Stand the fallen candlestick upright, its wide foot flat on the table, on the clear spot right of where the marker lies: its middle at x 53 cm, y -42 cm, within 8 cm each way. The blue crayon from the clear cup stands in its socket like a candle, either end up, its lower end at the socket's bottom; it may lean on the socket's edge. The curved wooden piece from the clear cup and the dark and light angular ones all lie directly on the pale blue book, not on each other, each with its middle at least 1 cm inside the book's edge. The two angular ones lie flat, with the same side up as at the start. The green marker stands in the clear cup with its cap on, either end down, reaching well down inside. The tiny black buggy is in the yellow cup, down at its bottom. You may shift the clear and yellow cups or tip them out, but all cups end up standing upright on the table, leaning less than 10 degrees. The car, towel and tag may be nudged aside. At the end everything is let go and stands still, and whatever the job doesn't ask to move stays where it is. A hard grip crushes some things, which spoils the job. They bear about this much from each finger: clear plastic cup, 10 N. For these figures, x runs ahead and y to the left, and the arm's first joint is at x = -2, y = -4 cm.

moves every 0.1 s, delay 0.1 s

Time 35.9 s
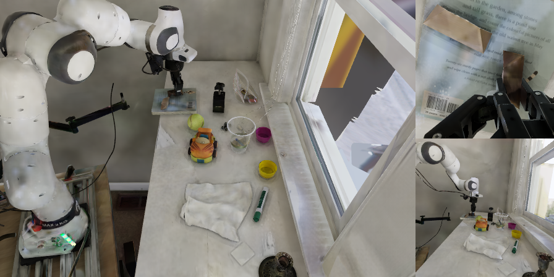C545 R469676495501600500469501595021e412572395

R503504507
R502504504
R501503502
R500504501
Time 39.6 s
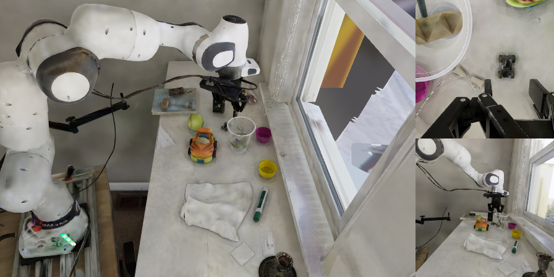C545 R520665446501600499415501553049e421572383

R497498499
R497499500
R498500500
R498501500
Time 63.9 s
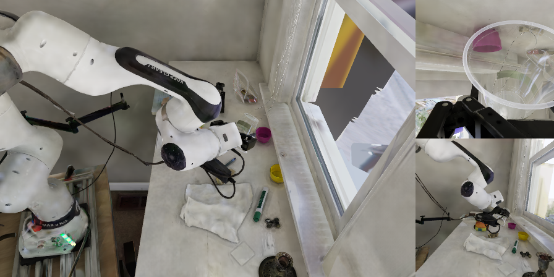C545 R532654416558542570423499564075e398562370

R507505498498503501500
R505506497498503501500
R504506497498503501500
R504505497498503501500
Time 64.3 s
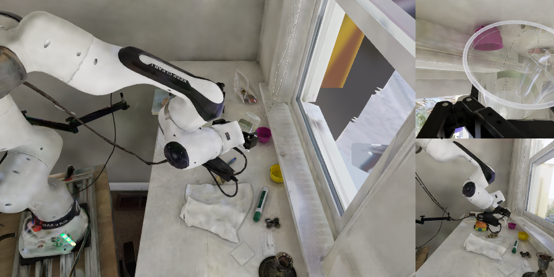C545 R533654416558542570423499564075e400562370

R503504498499503501500
R502503499
R501502499
hold
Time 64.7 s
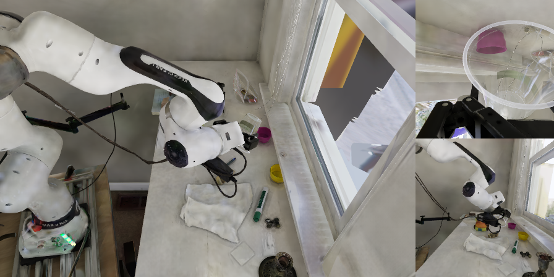C545 R534656416559544568425499566075e400563371

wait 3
R500498500502501502500
R500497501504503505500
R499494502512508513500
R499491504518513521500
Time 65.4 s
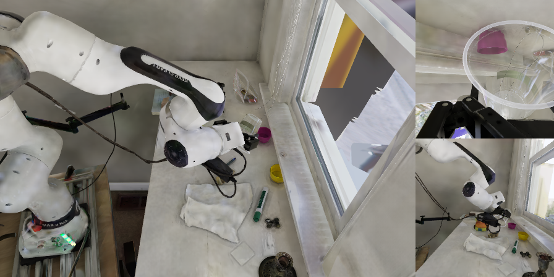C545 R534655416560544568427494568075e400563371

R498489506526519531500
R496487508532523539500
R494488509536526544500
R492489508538528547500
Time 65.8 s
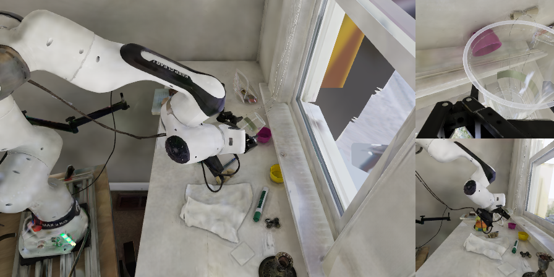C545 R535653418559544567452453574075e400562371

R492492508538529548500
R491495508539530549500
R491497508539531549500
R491499507539532550500
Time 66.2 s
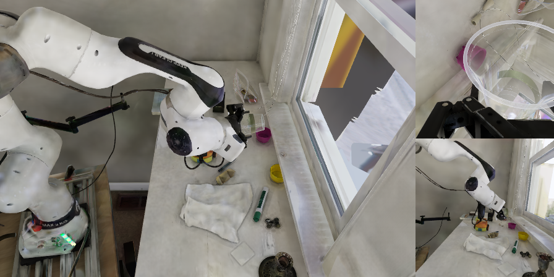C545 R534652420557547567504416554075e399562371

R492501507538532550500
R492502507538533550500
R492504508538533550500
R492505508538534550500
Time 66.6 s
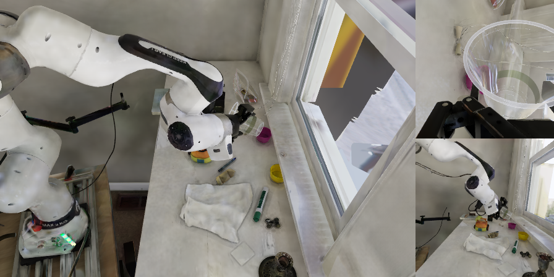C545 R533652422555550567557419513075e399562372

R493508508538534551500
R493511508537535551500
R494514507534532548500
R495515507531530544500
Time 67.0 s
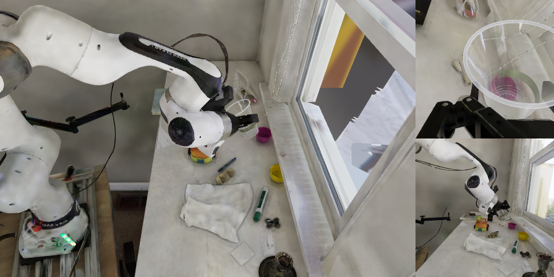C545 R532654424553552567584459465075e400562372

R495524508525524536500
R496532509520520529500
R496538508513513520500
R497540506508508513500
